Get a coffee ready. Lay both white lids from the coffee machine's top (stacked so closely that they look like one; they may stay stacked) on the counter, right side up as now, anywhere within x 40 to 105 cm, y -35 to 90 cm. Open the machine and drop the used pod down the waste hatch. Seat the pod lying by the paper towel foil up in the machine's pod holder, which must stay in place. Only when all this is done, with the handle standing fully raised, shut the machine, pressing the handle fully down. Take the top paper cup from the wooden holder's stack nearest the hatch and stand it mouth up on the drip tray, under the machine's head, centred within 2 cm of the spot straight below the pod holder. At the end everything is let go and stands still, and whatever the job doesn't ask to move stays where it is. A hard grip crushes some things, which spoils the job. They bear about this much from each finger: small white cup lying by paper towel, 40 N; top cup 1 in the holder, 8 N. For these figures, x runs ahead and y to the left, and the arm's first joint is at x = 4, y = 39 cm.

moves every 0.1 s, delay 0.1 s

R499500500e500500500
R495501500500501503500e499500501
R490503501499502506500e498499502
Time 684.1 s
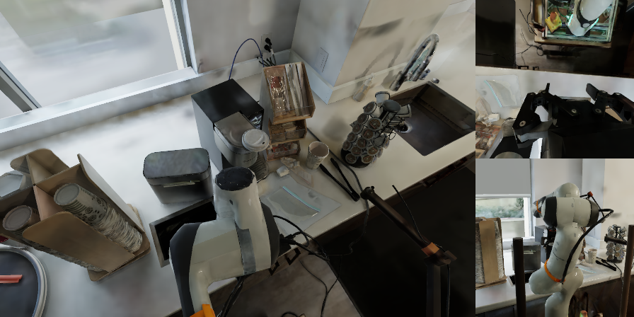C555 R497678285503599483414494450088e519601180

R483504502499504510500e497499503
R477505505499505514500e495498505
R473505509499507518500e494498506
R470504513499509522500e493497508
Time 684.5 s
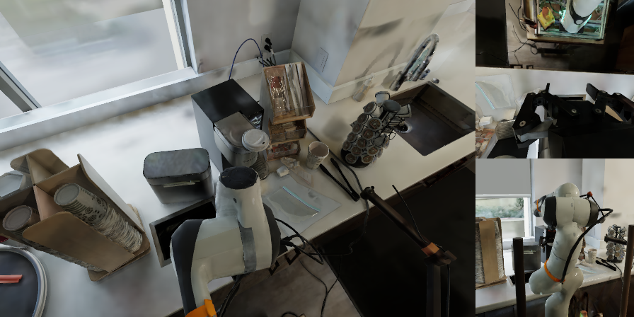C555 R490679285489598481413481455088e518600182

R468502518500510525500e492497509
R467499523501511527500e492497510
R468495528502513528500e491497511
R469491534503516529500e491497511
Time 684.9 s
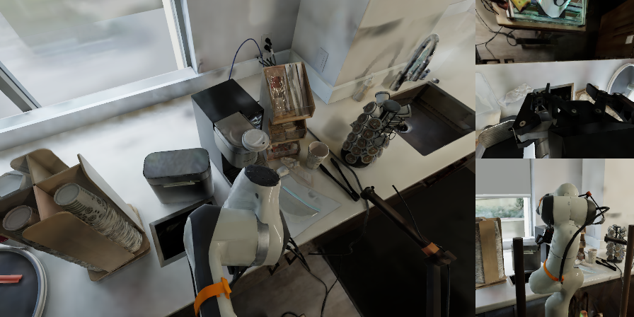C555 R480679290465592483415461464088e516600184

R473487540504518530500e492497512
R479483546505520531500e492497513
R486479552506522531500e493497514
R495477557507524530500e493498514
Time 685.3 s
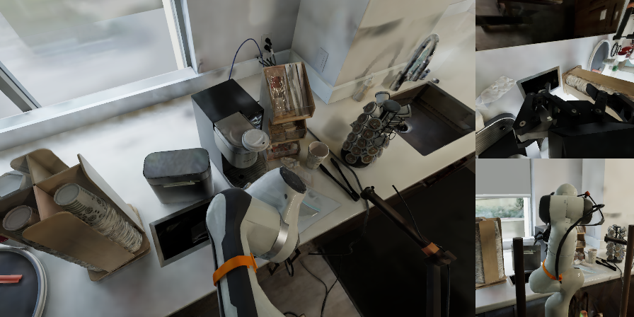C555 R471672304432574498428433481088e514599188

R505475561507526529500e494498515
R515474563508528528500e495498515
R526474565508530527500e496499515
R536475564508531526500e496499515
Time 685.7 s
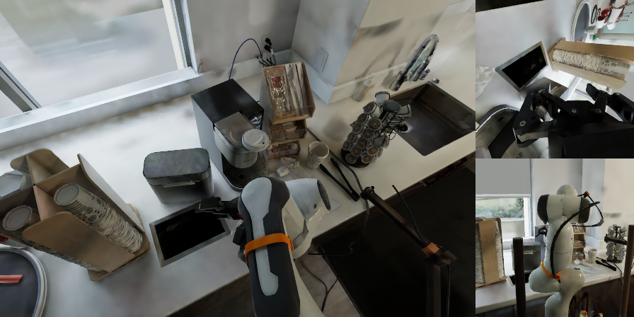C555 R473665320418553521445417493088e513598192

R546477561508531524500e497499515
R554480558508531522500e498499515
R560484553507531521500e499500514
R564487548506530519500e500500514
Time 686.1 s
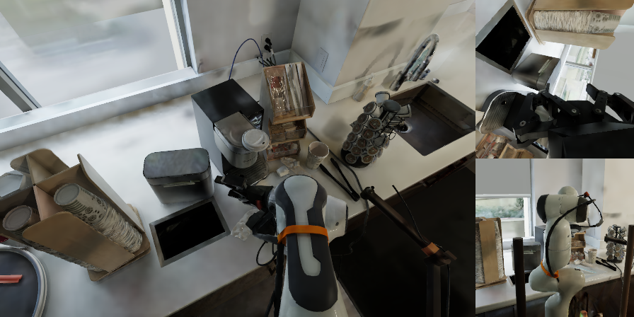C555 R487658338419530550467406502088e512598196

R566491541505529517500e500500513
R567494535505528515500e500500511
R564496529504526513500e500500510
R560498523504523511500e501500508
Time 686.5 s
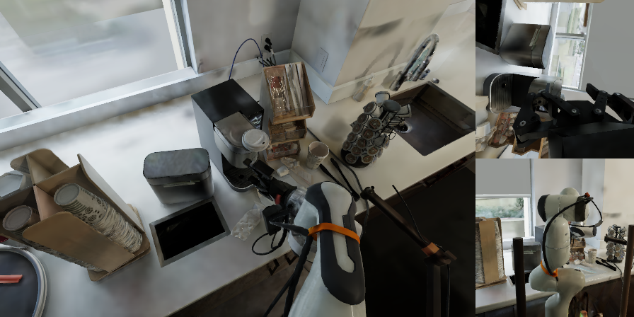C555 R506655350433514573485401506088e512598200

R554500517503520509500e501500507
R546501513502517507500e501500506
R537501509502514505500e500500504
R525501505502510503500e500500502
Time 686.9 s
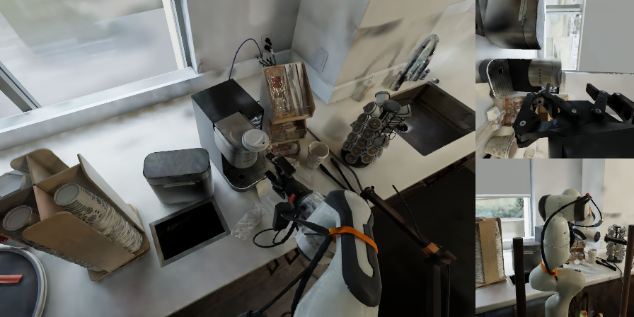C555 R520656354446507584496400506088e513598202

R515500503502506501500e500500500
R509500501501504500500
R506499501
R505499500
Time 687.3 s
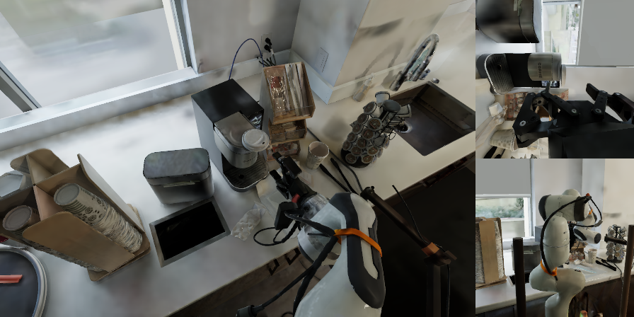C555 R523656355449506586498400506088e513598203

R505499500
R504498500
R503499500
R502499499
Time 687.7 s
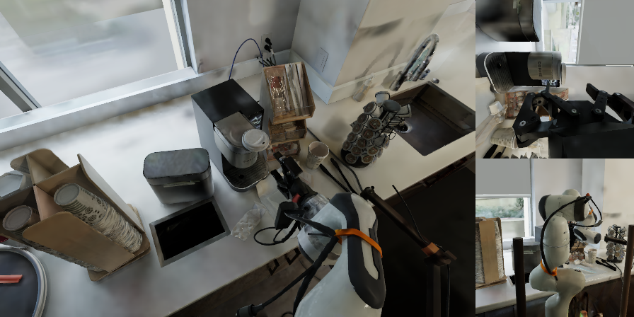C555 R524656355451506587498400505088e513598203

hold
hold
hold
hold
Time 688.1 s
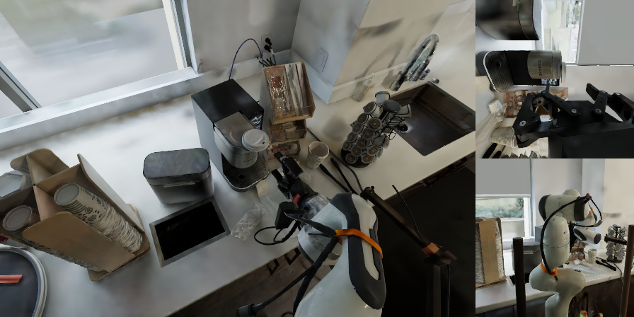C555 R524656355451506587497400505088e513598203

hold
R500498499
R500498499
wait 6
R494501509500500500460
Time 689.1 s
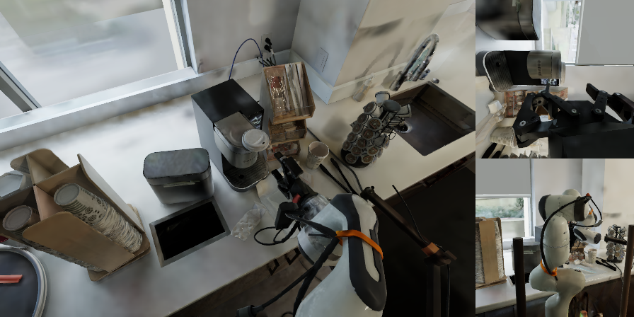C555 R524655355451506587497400505088e512598202

R488502519500500500460
R484503526500500500460
R483505531500499500470
R487505530500499499480
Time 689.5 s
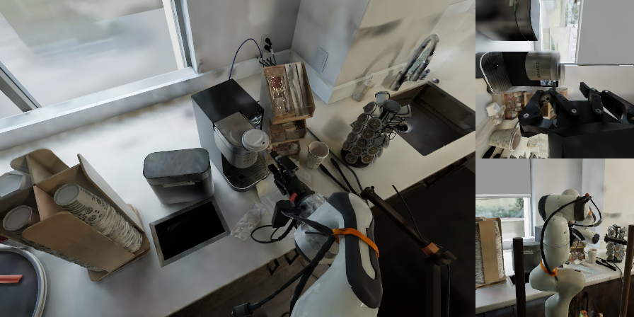C555 R520655358451504587499400504048e512598204

R490506529500499499491
R492505528
R492504526
R494504522
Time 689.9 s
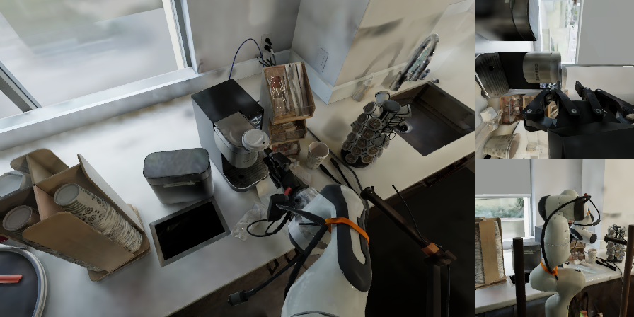C555 R518656362451504587499400504044e512599208

R494503521
R494503520
R493503521
R493504521
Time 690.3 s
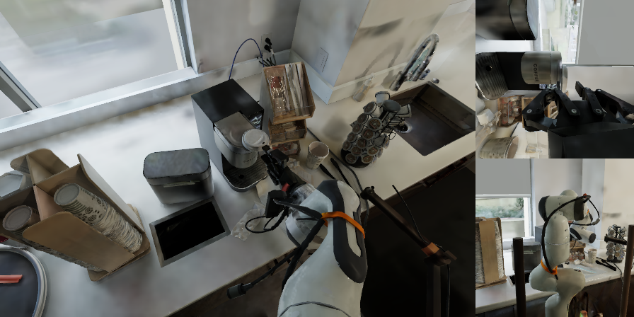C555 R517656364451504587499400504044e512599210

R493504520
R495504517
R496504515
R497503513
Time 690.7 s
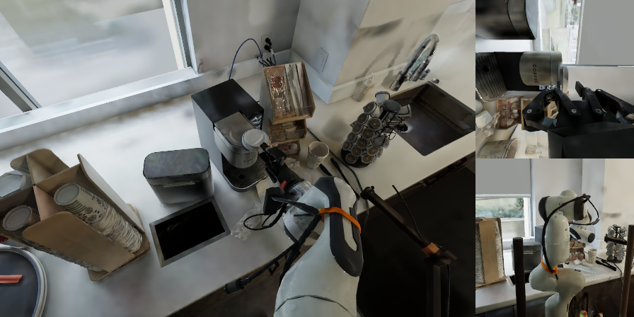C555 R516656366450504587498400504044e512599212

R497503512
R497503512
R497503512
R497503511
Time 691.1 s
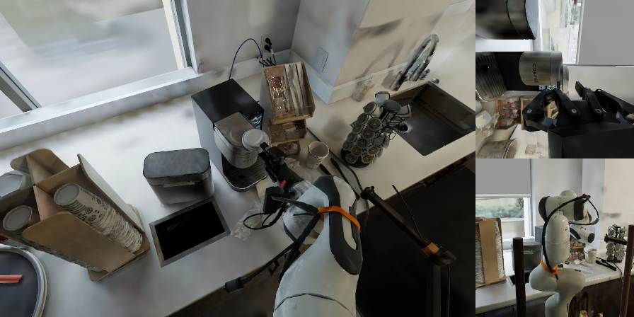C555 R515656368450505587498400504044e512600213

R499502508
R500501505
R501500502
hold
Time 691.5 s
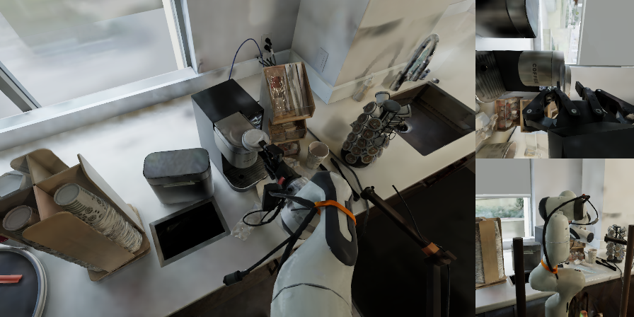C555 R515657370450505587497400504044e512600215

R501499498
R501499497
R501499497
R501499497
R500499497
R500499497
R499499497
R499499497
R499499497500500500460
R499499497500500500460
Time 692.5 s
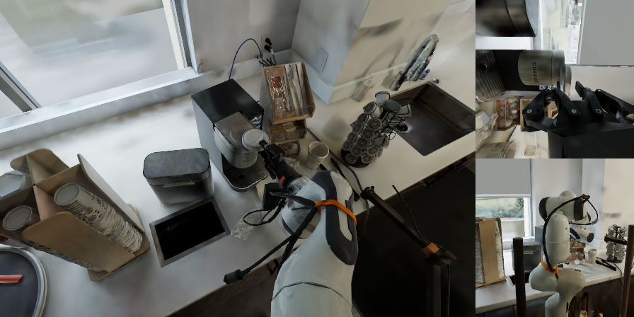C555 R515657370451505587497400504041e512600215

R499499497500500500460
R499500498499500500470
R499501498499500500480
R499501498499500500485
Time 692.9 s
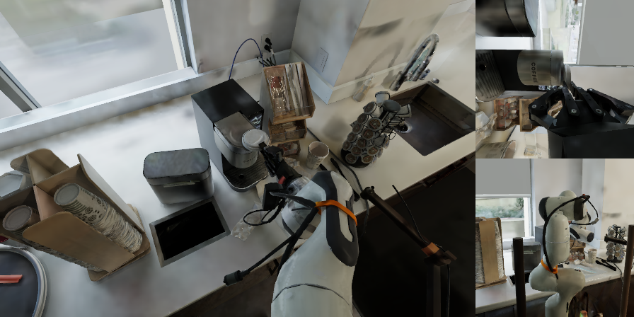C555 R515656370451505587497400504015e512600214

R499502499499500500485
R499502500499500500486
R500502500
R500502500
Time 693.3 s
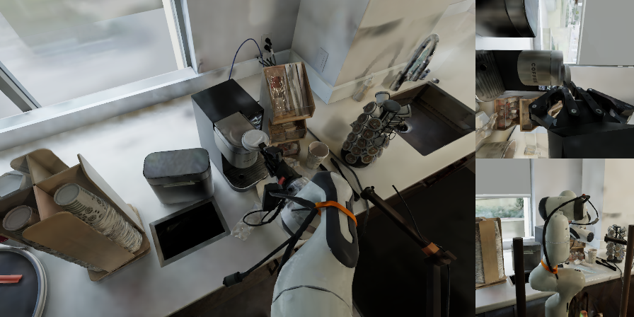C555 R515656369451505587497400505014e512600212

R500502500
R500502500
R504496492
R509491484
R511491469
R513491458
R509491463
R506494459
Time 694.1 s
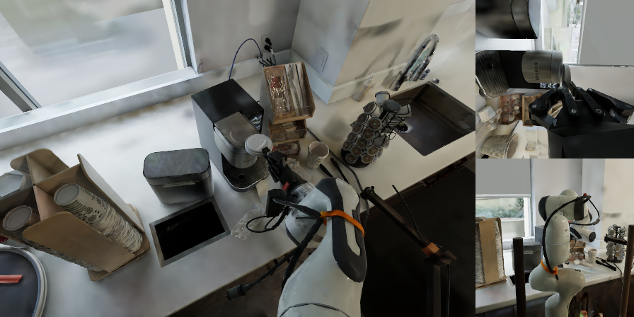C555 R519656361452507587496400506014e512599207

R504497456
R504500451
R503498460
R499502458501495500490
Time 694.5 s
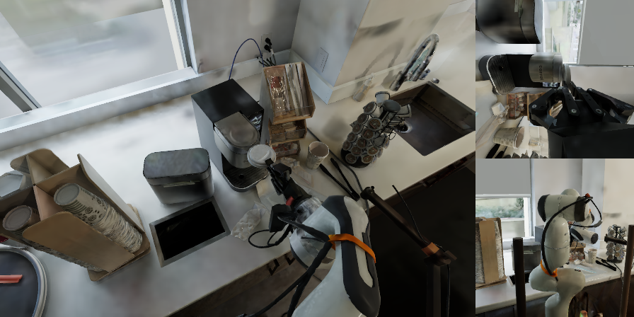C555 R520657350452507587497400507014e512598197

R495506457501492499490
R493509453502490499490
R495503464502492500490
R490507466502488500490
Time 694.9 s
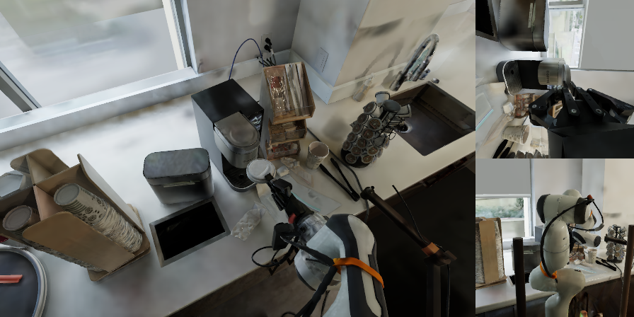C555 R519662339447510584494401508014e512599190

R483511468501484498490
R482513472501484498490
R480517474500481497490
R478521476500479496490
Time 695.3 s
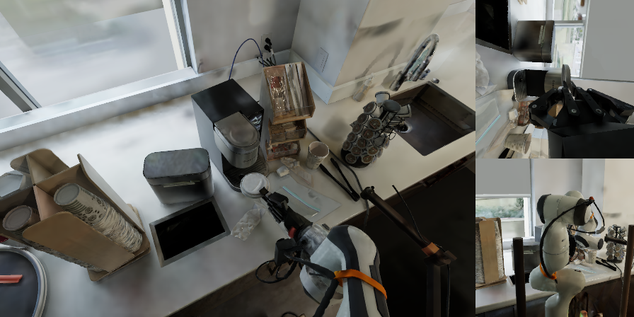C555 R513667330436513576489401508014e512599188

R484517483500483497490
R484521484500482496490
R482524484500480496490
R486519488501482496490
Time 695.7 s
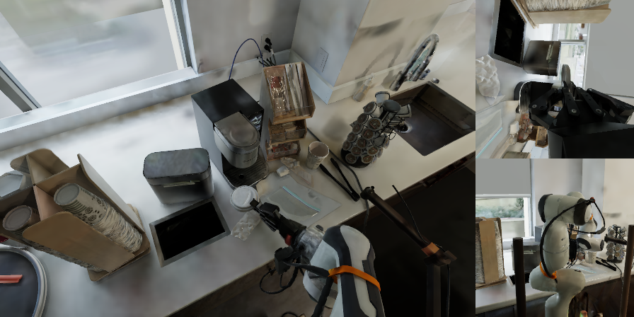C555 R504675322423519561483402508014e513599191

R486521488500481496490
R484524487500479496490
R488519490500482497490
R486522490500481496490
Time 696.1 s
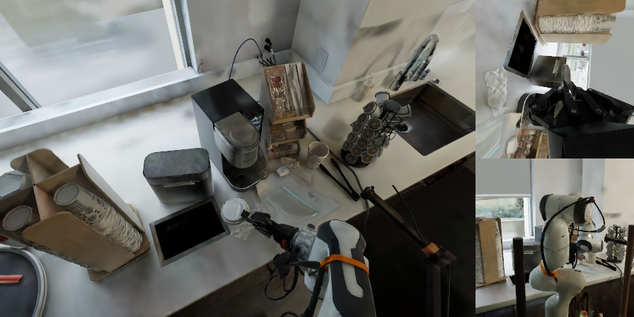C555 R499682317415523548477403507014e514598197

R483525488500479496490
R485519491500482497490
R483522490499480496490
R480525488499478496490
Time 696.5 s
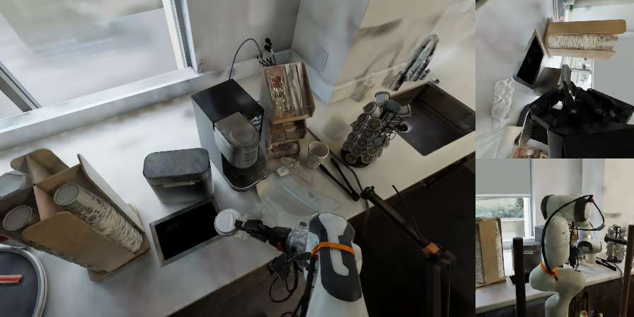C555 R494689313410528534472404504014e514599204

R484520490499481497490
R482523489499480497490
R480525487499478496490
R484520490499481497490
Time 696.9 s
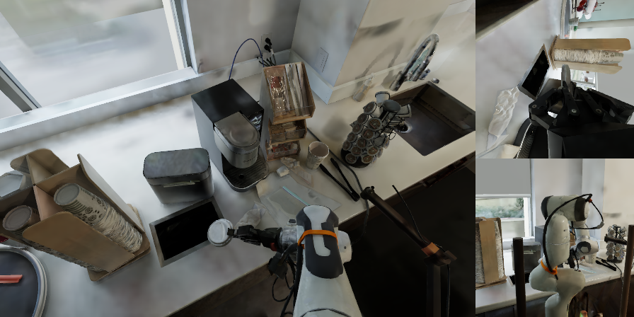C555 R488697307407534516466406501014e514599210

R482522489499479497490
R480525487498478497490
R485520489498481498490
R483524489498480498490
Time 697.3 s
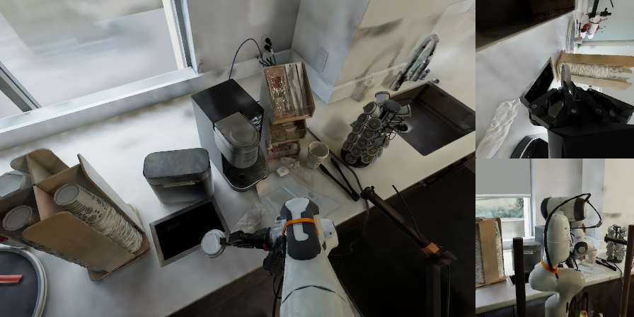C555 R481704302408539499461408496014e513601217

R482527487498479498490
R485523489498481499490
R488530492498485500490
R493532496498488501490
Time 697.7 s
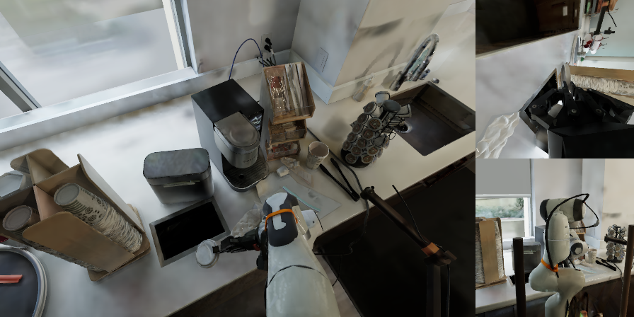C555 R475712298411543484458410492014e512603224

R497534498499491501490
R499531501499493501490
R501527503500495501490
R502523506500496501490
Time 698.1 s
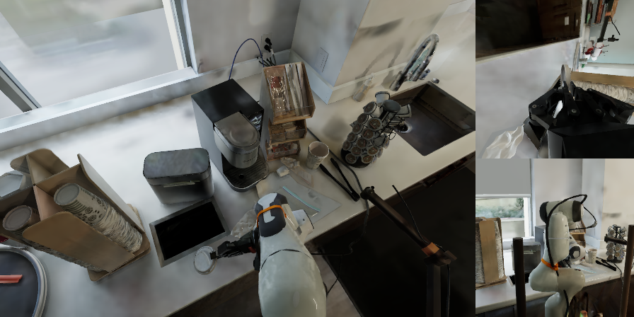C555 R474721295412543478458410491014e511606232

R502520507501497501490
R502517507
R501513508
R501512508
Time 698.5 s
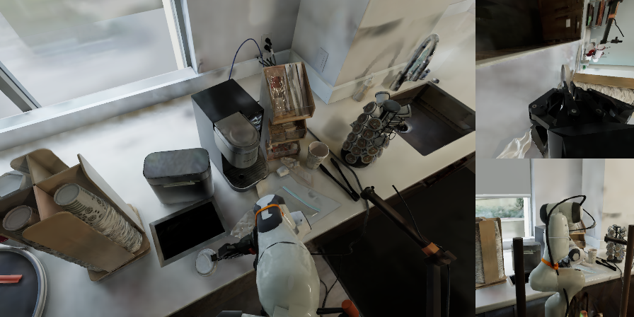C555 R474726295413543476458410490014e511608236

R500511508
R500512508
R500512508
R500509509
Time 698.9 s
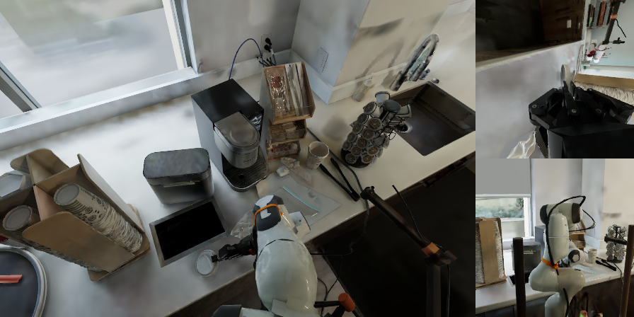C555 R475729295413543476458410490014e511609238

R499506509
R499503509
R499502509
R499502509
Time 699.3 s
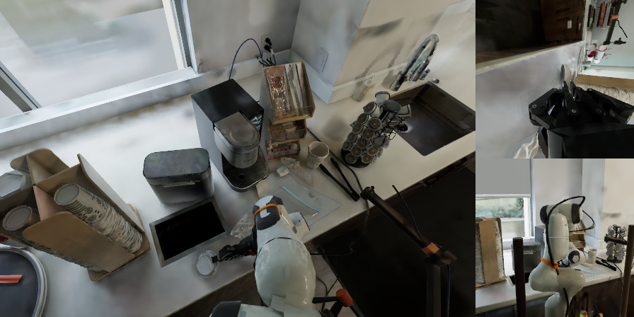C555 R475730295413543475458410490013e510609239

R499502509
R499502508
R500501506
R501500503
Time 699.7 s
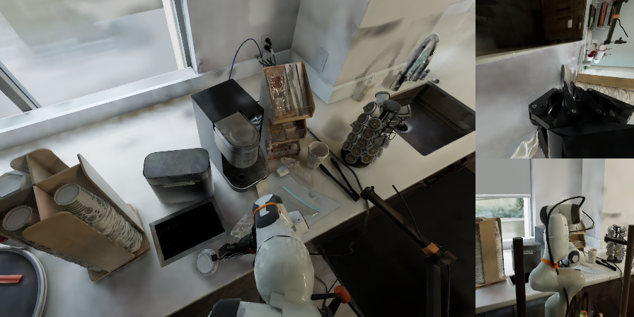C555 R474730297413543476459410489014e510610240

R502500501
R502500499
R502500499
hold
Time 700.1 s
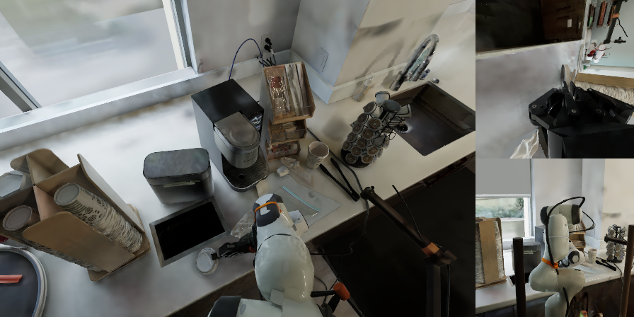C555 R474730297413542476459409489014e511610241

hold
hold
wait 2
R500499499500500500534
R500499499500500500534
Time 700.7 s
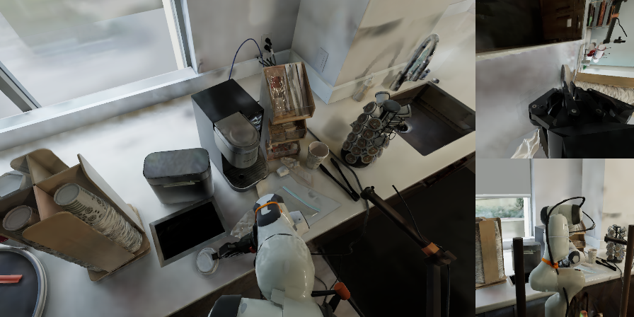C555 R475730297412542476460409489019e511611241

R500499499500500500533
R500499499500500500523
R500498499500500500514
hold
